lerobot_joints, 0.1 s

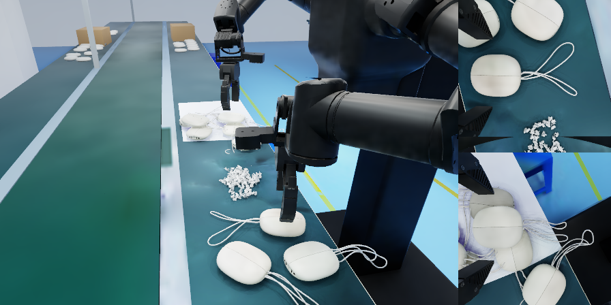R joints -29 -108 59 -129 22 -28 55, 217 -369 73, -4 3 -100, 46 89 1, 108. L joints -33 80 -57 -140 140 43 75, 214 221 51, 0 0 -100, -26 -97 0, 108. Camera 438 744 492, -17 -87 -47, -98 19 1
{"right_j1.pos": -29.3, "right_j2.pos": -107.6, "right_j3.pos": 59.1, "right_j4.pos": -129.5, "right_j5.pos": 21.8, "right_j6.pos": -28.1, "right_j7.pos": 55.2, "right_grip.pos": 100, "left_j1.pos": -32.5, "left_j2.pos": 79.7, "left_j3.pos": -56.7, "left_j4.pos": -139.9, "left_j5.pos": 140.5, "left_j6.pos": 42.7, "left_j7.pos": 74.8, "left_grip.pos": 100}

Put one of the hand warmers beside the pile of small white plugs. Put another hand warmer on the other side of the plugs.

{"right_j1.pos": -28.9, "right_j2.pos": -107.0, "right_j3.pos": 59.9, "right_j4.pos": -129.4, "right_j5.pos": 24.1, "right_j6.pos": -27.7, "right_j7.pos": 54.1, "right_grip.pos": 100, "left_j1.pos": -32.0, "left_j2.pos": 78.8, "left_j3.pos": -57.7, "left_j4.pos": -139.2, "left_j5.pos": 138.4, "left_j6.pos": 42.7, "left_j7.pos": 74.3, "left_grip.pos": 100}
